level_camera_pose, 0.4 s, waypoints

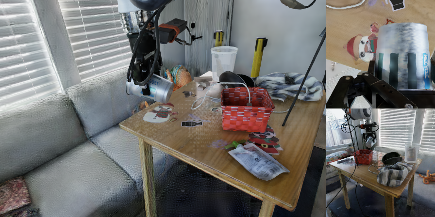R -48 232 563, 9 99 5, -37 8 -93, 80. Camera 346, -4 48 88, 100 7 0
R488558391509599505463508407080

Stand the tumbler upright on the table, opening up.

R494553387492595529442520421041
